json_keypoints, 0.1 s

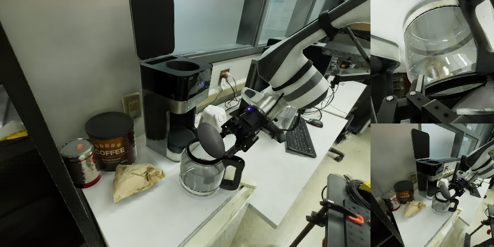R 566 78 281, 37 60 -70, -72 66 18, 88. Camera 419 514 658, 46 -69 -55, -80 -59 7
{"arm": {"points": [520.7, 5.6, 365.8, 604.7, 42.2, 271.4, 526.7, 113.7, 291.1]}}

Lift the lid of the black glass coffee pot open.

{"arm": {"points": [519.9, 6.6, 366.5, 605.8, 44.4, 274.3, 524.4, 113.2, 289.5]}}
